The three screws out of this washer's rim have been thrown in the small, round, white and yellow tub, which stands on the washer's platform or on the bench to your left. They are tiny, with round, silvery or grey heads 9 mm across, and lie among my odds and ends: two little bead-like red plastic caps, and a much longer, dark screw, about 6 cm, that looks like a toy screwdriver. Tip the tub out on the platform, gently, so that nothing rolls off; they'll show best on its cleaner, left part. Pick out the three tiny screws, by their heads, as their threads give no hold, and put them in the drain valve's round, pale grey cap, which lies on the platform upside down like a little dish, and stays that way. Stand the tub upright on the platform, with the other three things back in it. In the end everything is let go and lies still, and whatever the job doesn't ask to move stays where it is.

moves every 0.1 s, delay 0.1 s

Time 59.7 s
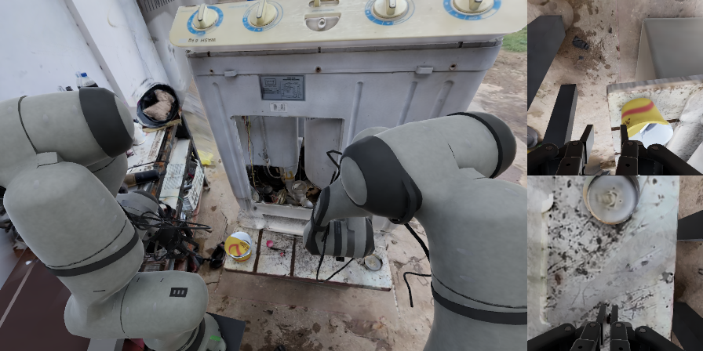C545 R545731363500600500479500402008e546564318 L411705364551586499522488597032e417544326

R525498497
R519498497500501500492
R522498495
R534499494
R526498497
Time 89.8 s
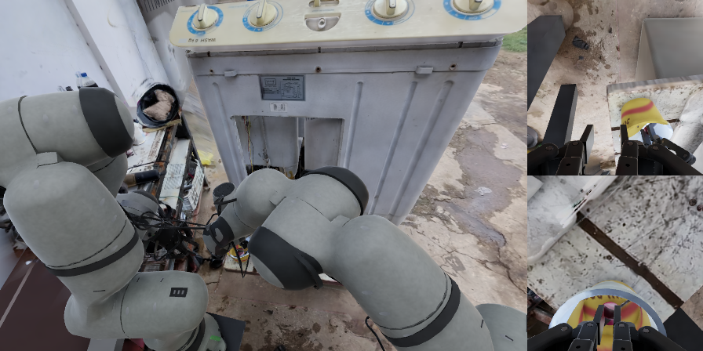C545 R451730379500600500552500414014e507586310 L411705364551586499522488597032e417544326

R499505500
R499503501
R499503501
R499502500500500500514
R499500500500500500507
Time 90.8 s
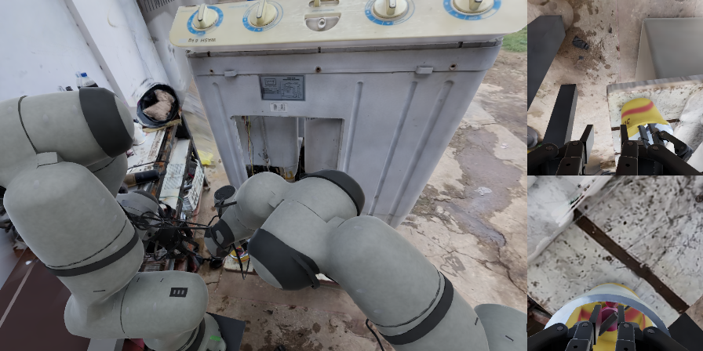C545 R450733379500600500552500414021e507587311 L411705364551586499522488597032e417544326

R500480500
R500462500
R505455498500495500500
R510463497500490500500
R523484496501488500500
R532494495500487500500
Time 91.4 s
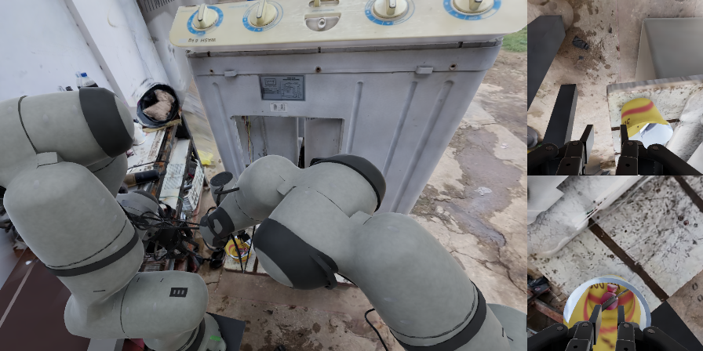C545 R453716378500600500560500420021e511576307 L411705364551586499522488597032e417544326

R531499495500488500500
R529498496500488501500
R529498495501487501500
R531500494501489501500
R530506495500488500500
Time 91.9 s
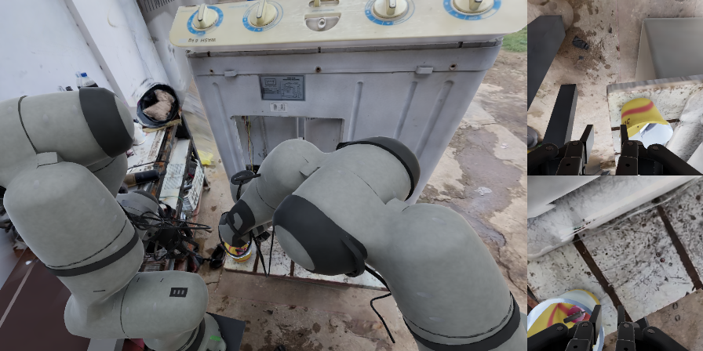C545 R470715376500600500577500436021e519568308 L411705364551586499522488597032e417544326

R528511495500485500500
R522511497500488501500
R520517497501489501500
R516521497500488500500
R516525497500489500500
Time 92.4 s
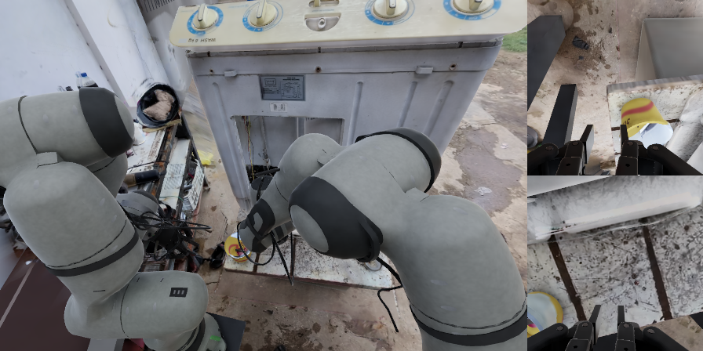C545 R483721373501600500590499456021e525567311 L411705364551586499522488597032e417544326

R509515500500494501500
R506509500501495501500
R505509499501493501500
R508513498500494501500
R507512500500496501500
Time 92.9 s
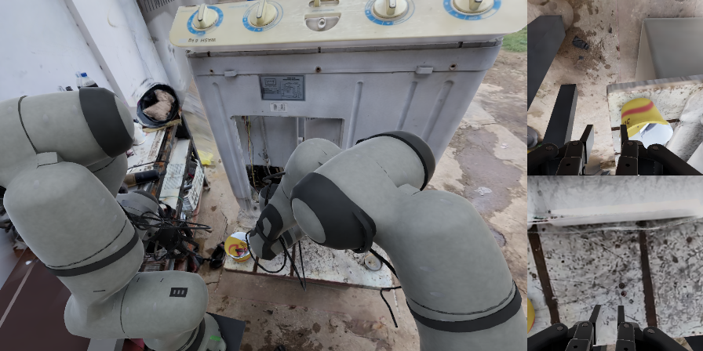C545 R488729372500600500595500468021e526571315 L411705364551586499522488597032e417544326

R505507501500496500500
R502505500501496500500
R502506500
R504507500500497500500
R504507500500497500500
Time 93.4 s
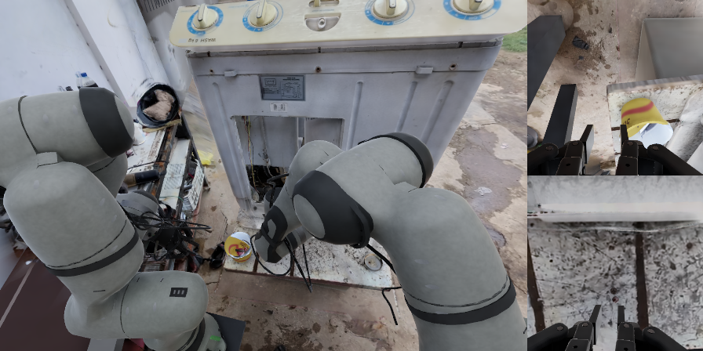C545 R491733371500600500596500474021e527573317 L411705364551586499522488597032e417544326

R502505501500498501500
R500502501
hold
hold
hold
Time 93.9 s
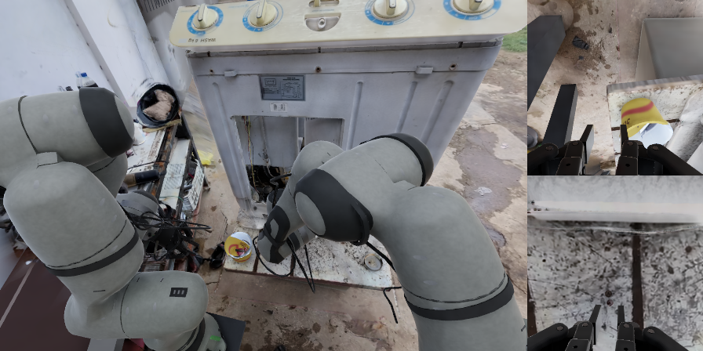C545 R492735371500600500597500476021e528574318 L411705364551586499522488597032e417544326

hold
hold
hold
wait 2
R499504504500495500500
R499507507500491500500
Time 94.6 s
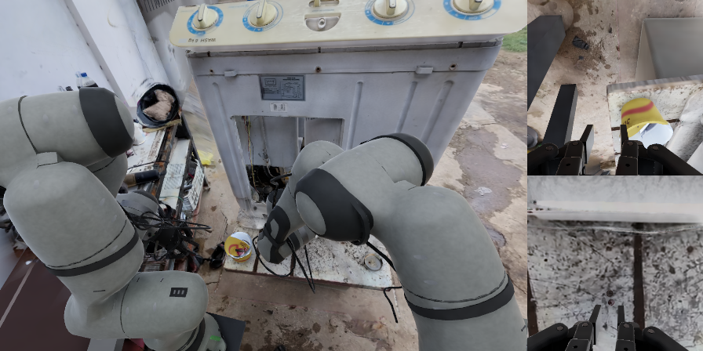C545 R492735371499600500597500478021e528574319 L411705364551586499522488597032e417544326

R500511507500494500500
R501511502
R499509500
R498508500
R499507501
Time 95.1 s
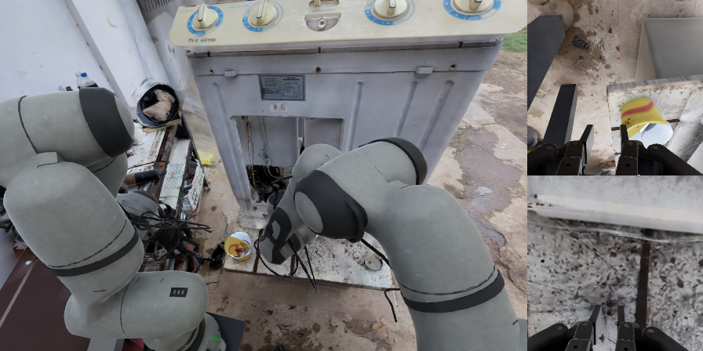C545 R492739373499600500599501484021e528578321 L411705364551586499522488597032e417544326

R500506501
R500505502
R500504502
R500503501
hold
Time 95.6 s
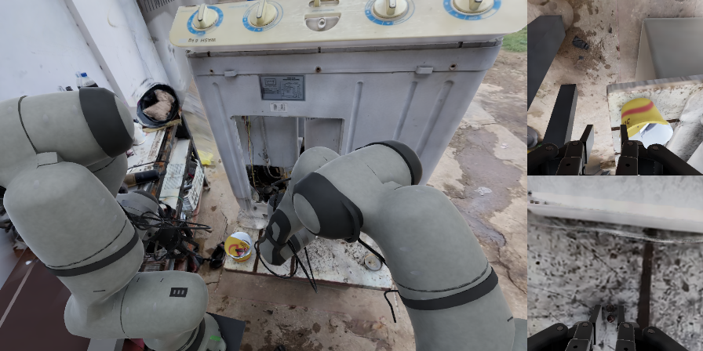C545 R492742373499600500599501484021e527580322 L411705364551586499522488597032e417544326

R500502501
R500502501500500499479
R500502501500500499479
R500502500500500499483
R501502500500500500491
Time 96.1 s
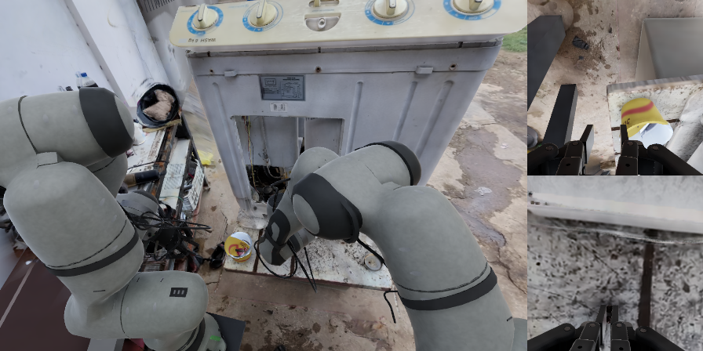C545 R492742373500600500599500484009e527580322 L411705364551586499522488597032e417544326

R501502500500500500491
R501502500500500500491
R501502500
R501502500
R501502500
R501502500
R501502500
R501502500
R501502500
R501502500
R501502500
R501502500
R501502500
R501502500
R501497500
R501492500
R509476498
R517462497
R529472494501500499491
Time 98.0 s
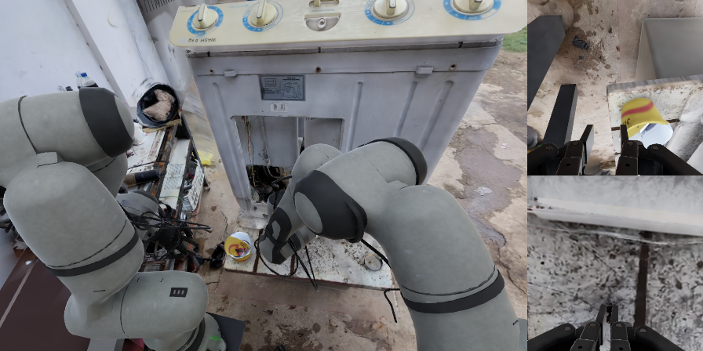C545 R494736373500600500599500484009e529577321 L411705364551586499522488597032e417544326

R534490493
R536504493
R522501498
R522497498
R526498494
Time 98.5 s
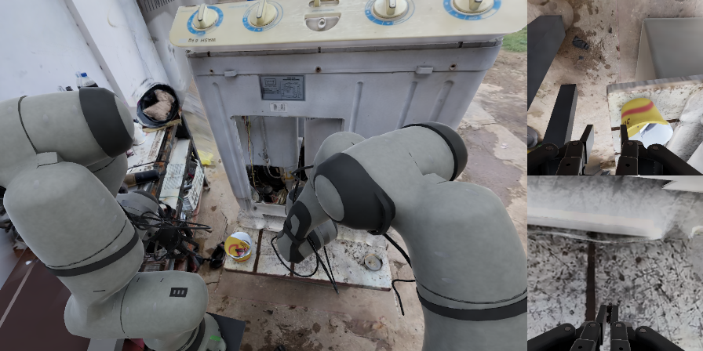C545 R509732370500600501599500484009e536569319 L411705364551586499522488597032e417544326

R537499493501500500491
R526498498
R521498497
R525498495501500500491
R538499494
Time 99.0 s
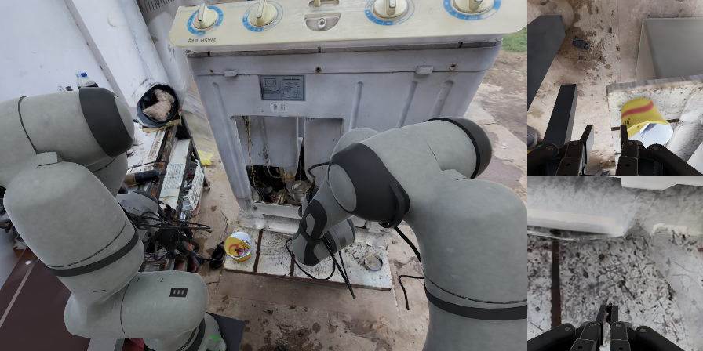C545 R522732368501600502599500484009e542567319 L411705364551586499522488597032e417544326

R526499496
R521499497
R524498496501499500491
R537498494
R527498496
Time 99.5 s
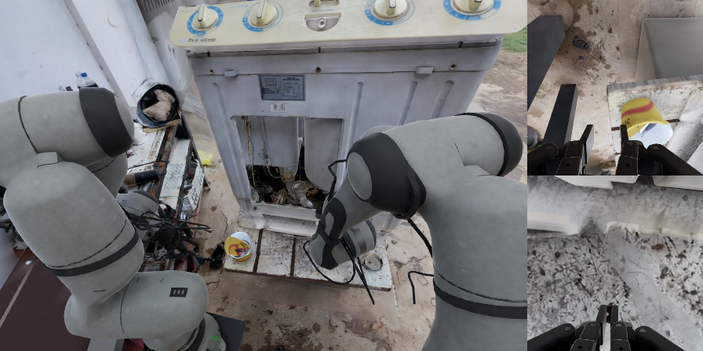C545 R538732365500600504599500484009e549565320 L411705364551586499522488597032e417544326

R522499497
R524499496501500499491
R537499494
R526498496
R522498497
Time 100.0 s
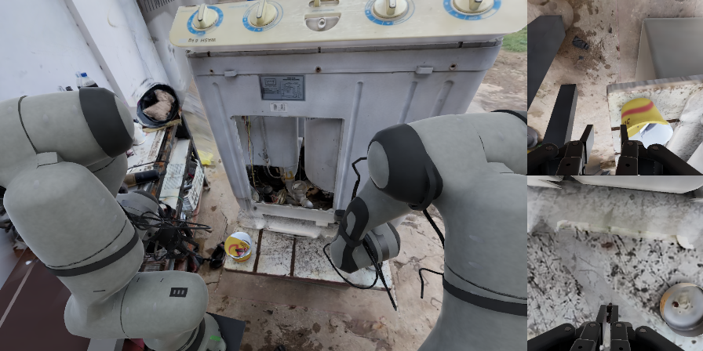C545 R553732362501600505599500484009e558565320 L411705364551586499522488597032e417544326

R526499497
R537499494501500500491
R526499497
R521499496
R522499497
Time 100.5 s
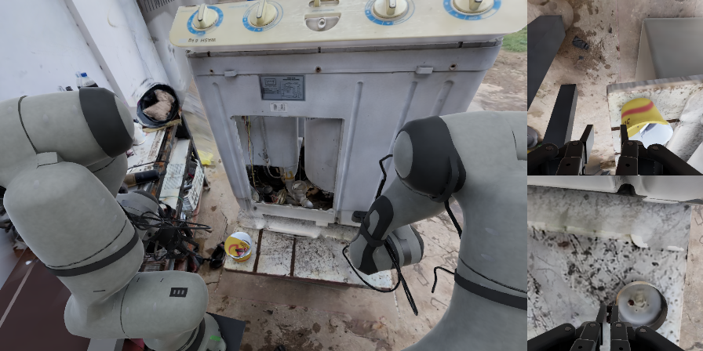C545 R567732359501600506599500483009e566564320 L411705364551586499522488597032e417544326

R530499496
R526499496501499500491
R512499498
R502505499
R500510500
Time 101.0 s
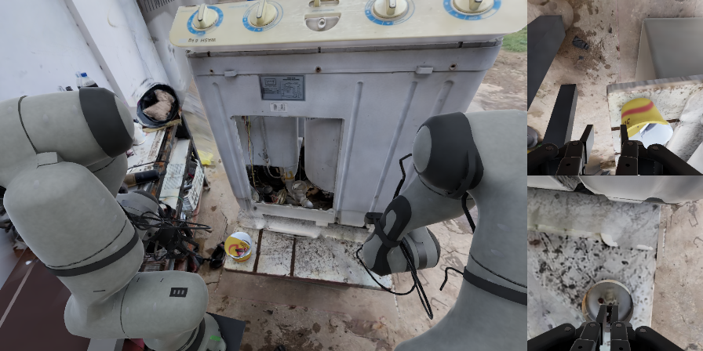C545 R577732357501600507599500484009e573565319 L411705364551586499522488597032e417544326

R501513501
R502510502
R502507502
R501506501
R501507501
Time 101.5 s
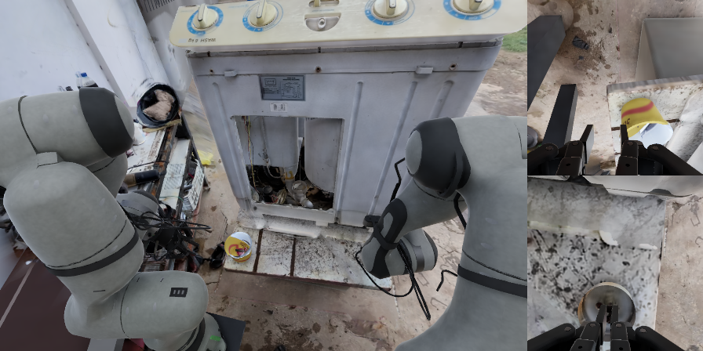C545 R577737357501600507599500484009e573569323 L411705364551586499522488597032e417544326

R501506501
R502504502
R502502501500500499514
R501501501500500499509
R501501501500500500509
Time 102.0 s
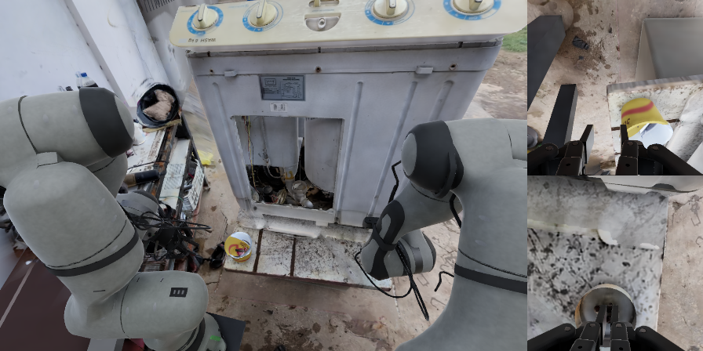C545 R577739357501600507599500484013e573571324 L411705364551586499522488597032e417544326

hold
hold
hold
hold
hold
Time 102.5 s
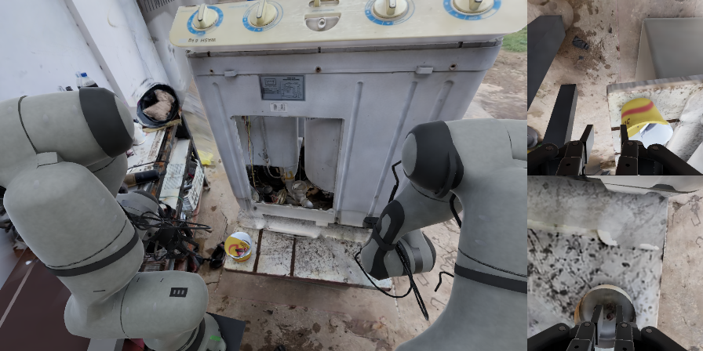C545 R577739358501600507599500484017e573571324 L411705364551586499522488597032e417544326

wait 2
R500484499
R500468499498500500500
R498453491497500500506
R498451485497500500506
R495456477497500501515
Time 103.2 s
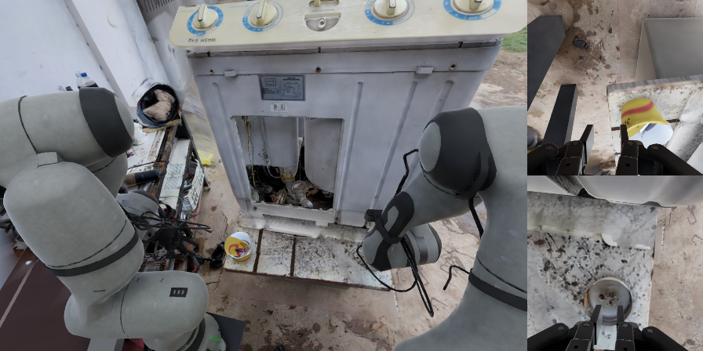C545 R577726357501600505599500484022e573559313 L411705364551586499522488597032e417544326

R494458474497500501511
R496457474497500501519
R495457473497500501510
R496475482498500501510
R498492494
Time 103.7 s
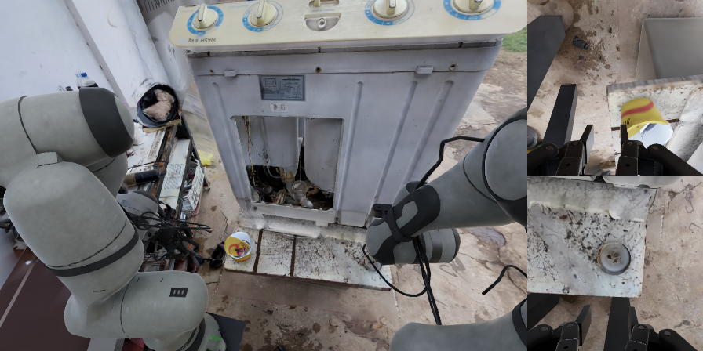C545 R574705345500600500599500484044e571543289 L411705364551586499522488597032e417544326

R498504500
R501502501
hold
hold
hold
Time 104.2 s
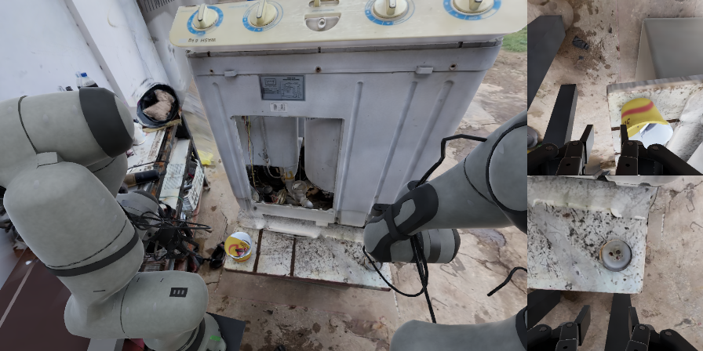C545 R574704344499600500599501484045e569541286 L411705364551586499522488597032e417544326

hold
hold
hold
hold
hold
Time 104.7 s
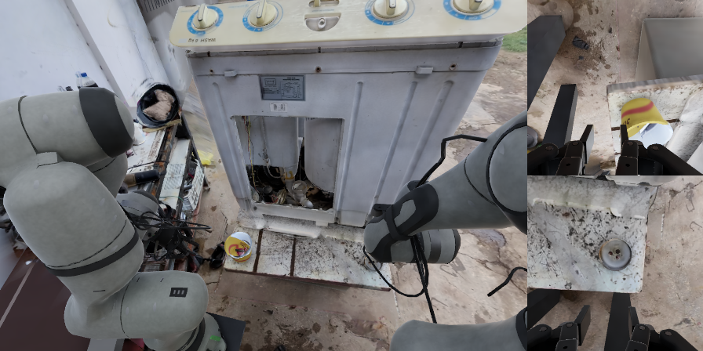C545 R574704344499600500599501484045e569541286 L411705364551586499522488597032e417544326

hold
hold
hold
hold
hold
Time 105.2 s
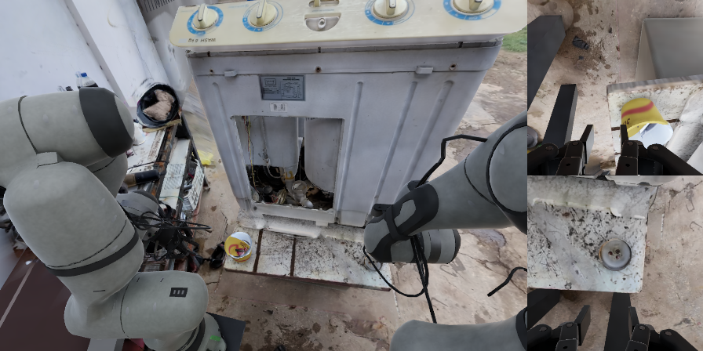C545 R574704344499600500599501484045e569541286 L411705364551586499522488597032e417544326

done
